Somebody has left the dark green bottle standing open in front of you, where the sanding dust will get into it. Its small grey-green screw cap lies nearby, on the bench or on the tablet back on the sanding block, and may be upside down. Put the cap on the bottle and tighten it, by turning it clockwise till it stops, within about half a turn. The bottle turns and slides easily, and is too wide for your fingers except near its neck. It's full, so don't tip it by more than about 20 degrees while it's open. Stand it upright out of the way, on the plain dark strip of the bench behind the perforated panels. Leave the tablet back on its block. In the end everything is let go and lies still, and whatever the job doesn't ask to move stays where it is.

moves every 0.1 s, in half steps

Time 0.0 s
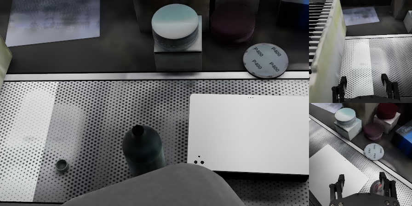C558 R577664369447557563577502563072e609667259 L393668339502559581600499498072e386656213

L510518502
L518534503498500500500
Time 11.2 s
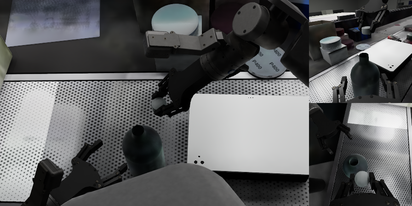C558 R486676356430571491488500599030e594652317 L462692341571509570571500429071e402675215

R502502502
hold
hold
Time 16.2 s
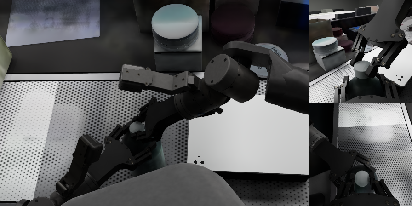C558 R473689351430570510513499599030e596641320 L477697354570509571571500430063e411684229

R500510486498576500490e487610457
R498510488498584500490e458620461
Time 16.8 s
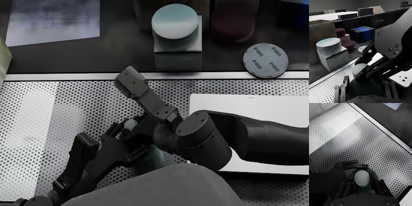C558 R471689353448567553573502569030e585653321 L475696356569508572572501431061e411684229

R531512483493578491490e373268638 L516508488
R535514483496548487519e404312592 L518508487496506499490
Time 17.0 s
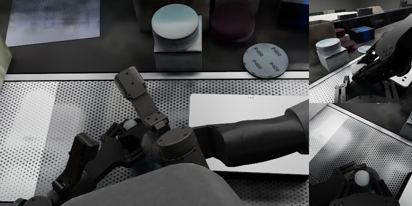C558 R472689352461570560586504551031e577639331 L476696355570508571571501430060e411684229

R532514487500524486519e440380547 L516508490
R513504496504502490515 L507508497498500500460
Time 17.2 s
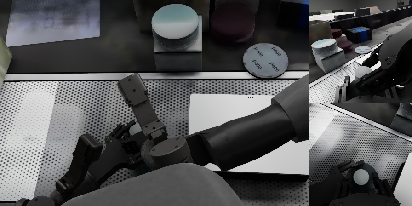C558 R475690351468571563589500546046e571628335 L478696354571508570570501429058e411684229

L498508500498498500460
R496498499 L498508498498500500460
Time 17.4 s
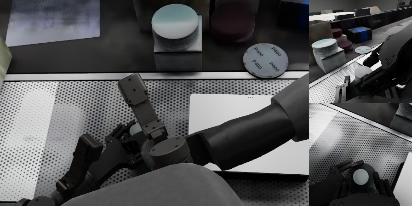C558 R475690351468571563589500546047e571628335 L478696354571508570571500429058e411684229

R496498499 L498508498498500500460
R496498497 L498508500
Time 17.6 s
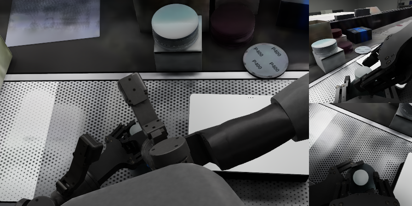C558 R475690351468571563589500546047e571628335 L478696354571508570571500429058e411684229

R496490497500498500514 L498506500
R498482498500498500514 L498506500
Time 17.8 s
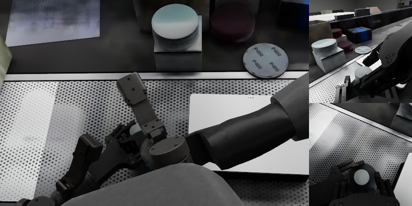C558 R475689350468571562589500546056e571627335 L478696354571508570571500429058e411684229

R502486502502484500509e527460496 L498508500
R509496508504468503500e559454485 L498508500
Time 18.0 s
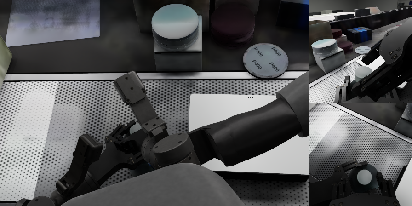C558 R474688350461570559584501555061e575623334 L478696354571508570571500429058e411684229

R516500515506444501500 L498506500
R512502512506424503500 L498506500
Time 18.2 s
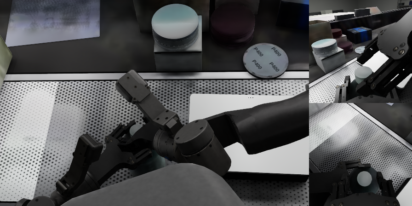C558 R473688350445568548567501574061e585619331 L478696354571508570571500429058e411684229

R514502514504420503500 L498508500
R512504514504416503500e567492458 L498508500
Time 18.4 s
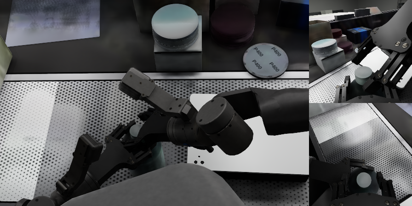C558 R472687350433566532544500590061e593617326 L478696354571508570571500429058e411684229

R510504514503418505500e534500477 L498506500
R516510513502442500500e516500490 L498506500
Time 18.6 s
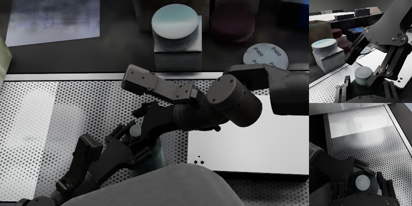C558 R472687350425565515520500598061e596617325 L478696354571508570571500429058e411684229

R517512511500434500500 L498508500
R505504507499426504500 L498508500
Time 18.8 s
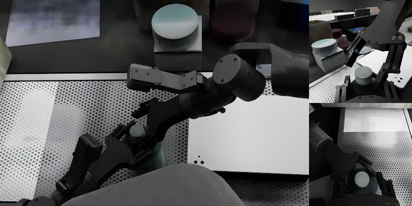C558 R473688349423564495493500600061e594617326 L478696354571508570571500429058e411684229

R502504511502452502500 L498506498
R502506511502452502500e449518528 L498506498
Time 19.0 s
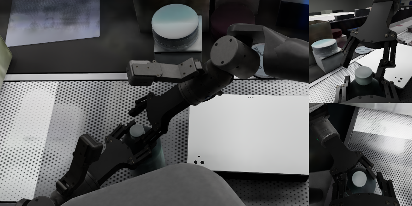C558 R473688350425563480474500597061e589617328 L478696354571508570571500429058e411684229

R503504492499446504500e447522528 L498508500
R500504500498462502500 L498508500
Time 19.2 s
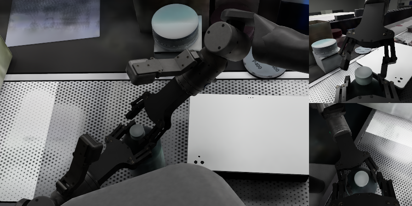C558 R474688349429562466457500590061e584618331 L478696354571508570571500429058e411684229

R502506498498480500500 L498506500
R500504502 L498506500
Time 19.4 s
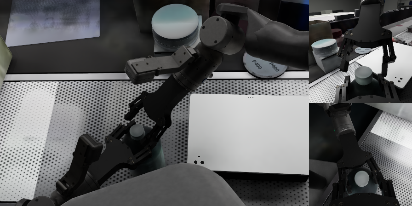C558 R474688349431562462452500588061e582619332 L478696354571508570571500429058e411684229

L498508498
L498508500
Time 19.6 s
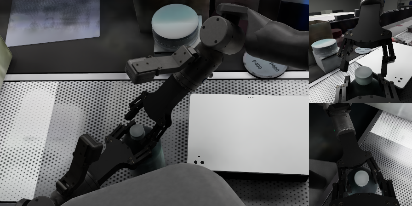C558 R474688349431562462452500588061e582619332 L478696354571508570571500429058e411684229

L498506500
L498506500
L498508500
L498508498
L498506500
L498506500
L498508498
L498508500
L498506500
R498508498500500500495 L498506500
R495516495500500500495 L498508500
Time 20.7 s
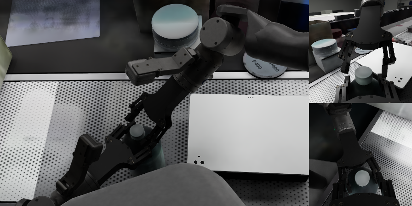C558 R474689349431562462452500588059e581619332 L478696354571508570571500429058e411684229

R494512497500500500491 L498508500
R498506500500500500491 L498506500
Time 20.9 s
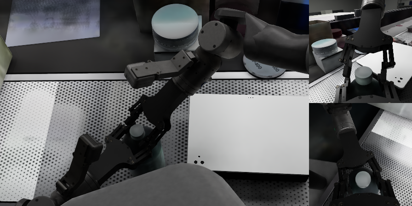C558 R473690348431562462452500588053e581620332 L478696354571508570571500429058e411684229

R500502502502502500491 L498506500
R500502502500500500491 L498508500
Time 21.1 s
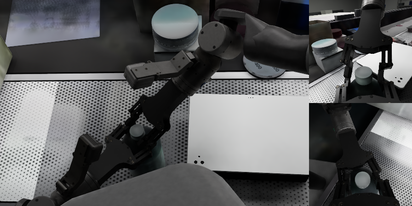C558 R473690348431562462452500588047e581620332 L478696354571508570571500429058e411684229

R502500500500500500491 L498508500
R500500502500502500491 L498506500
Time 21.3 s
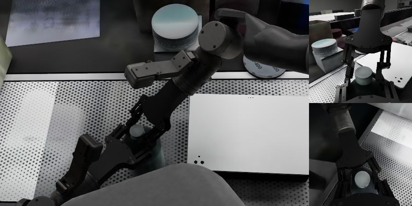C558 R473690348431562462452500588041e581620332 L478696354571508570571500429058e411684229

R500500500500500500491 L498506500
R502500502500500500491 L498508498
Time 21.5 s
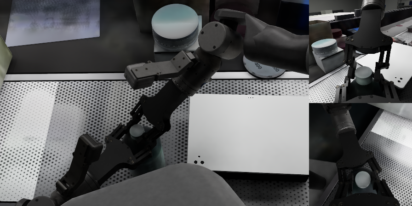C558 R473690348431562462452500588035e581620332 L478696354571508570571500429058e411684229

R502500502500500500491 L498508498
R500500500500500500491 L498506500
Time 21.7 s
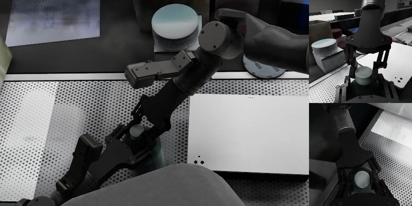C558 R473690349431562463452500588030e581620332 L478696354571508570571500429058e411684229

R500500500500500500491 L498506500
R500500500500500500495 L498508500
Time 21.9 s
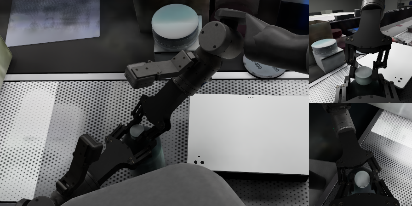C558 R473690349431562463452500588030e581620332 L478696354571508570571500429058e411684229

R500500500500500500495 L498508500
R501500496500512500495 L498506500
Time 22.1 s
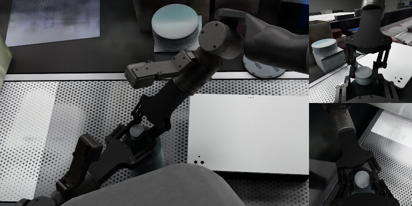C558 R473690349430562464454500589030e582620332 L478696354571508570571500429058e411684229

R501500494500524500506 L498506500
R503500492500544500500 L498508498
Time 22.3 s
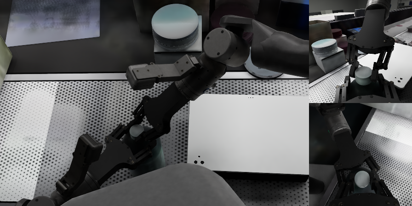C558 R473690349426562473466499594030e587620330 L478696354571508570571500429058e411684229

R502500490498562500500 L498508498
R502500490498570500500 L498506498
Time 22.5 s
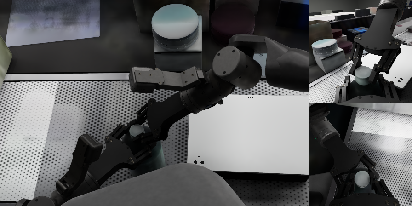C558 R473691350422562493491499600030e594621326 L478696354571508570571500429058e411684229

R500500488500570500500e553540462 L498508498
R498500488500570500500e530552474 L498508498
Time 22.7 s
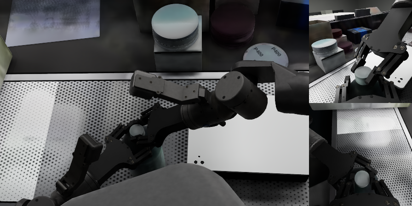C558 R473691350423562516519499598030e598624322 L478696354571508570571500429058e411684229

R496500487498570502500 L498506498
R496500489498572502500 L498508500
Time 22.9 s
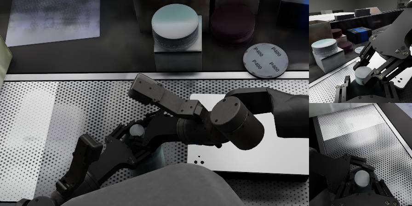C558 R473691350430562535543499590031e598629322 L478696354571508570571500429058e411684229

R494500489498574502500 L498508500
R496502489498576502500e412588532 L498508500
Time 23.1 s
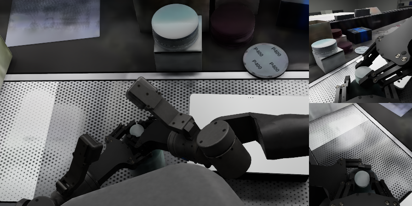C558 R474690351441561552565499576031e591635325 L478696354571508570570500429058e411684229

R495502491498576502500e386598528 L498508500
R497502491498558502500e401566523 L498508500
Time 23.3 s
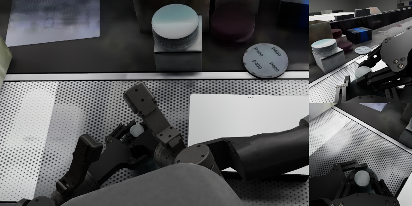C558 R474690351456561565582499557031e581641329 L478696354571508570570500429058e411684229

R499502494498536502500e389400561 L498508500
R497502493498514500500 L496508499
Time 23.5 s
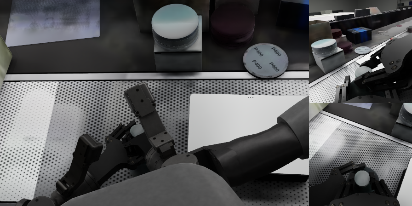C558 R474690351463562569589502546031e573635333 L478696354571508570570500429058e411684229

R499500496503498494500e464432523 L498508500
R497500495 L496508499
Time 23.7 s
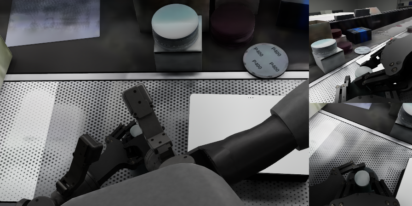C558 R474690351463562570588500547031e570629335 L478696354571508570570500429058e411684229

R497502493 L496508499
R497502493 L496508499
R497502495 L496508499
R497502495 L496508499
R497500495 L496508499
R497500495 L498508500
R497502495 L498508500
R497500495 L496508499
R497500495 L496508499
R497500495 L498508500
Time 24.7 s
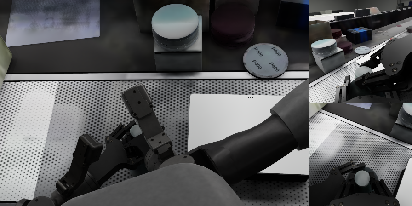C558 R474690351463562570588499547031e570629335 L478696354571508570570500429058e411684229

R497500495500500500490 L498508500498498502515
R497500495 L496508499498498502515
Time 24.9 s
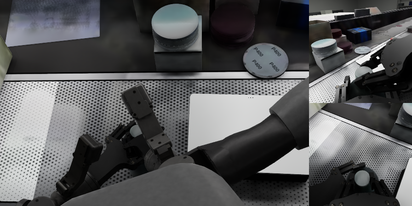C558 R474690351463562570588499547030e569628335 L478697354571509570571499429064e411684229

R499500496e502508498 L496508499500500502512
R502502500e507510497 L498494502
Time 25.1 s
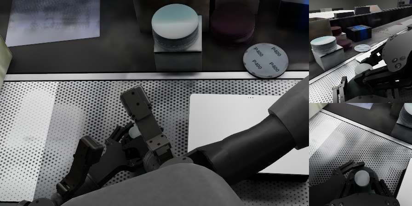C558 R474690350463562570588499548030e569628336 L478698353571509570571499429071e411684229

Re507510497 L499492504
Re507510497 L499492504
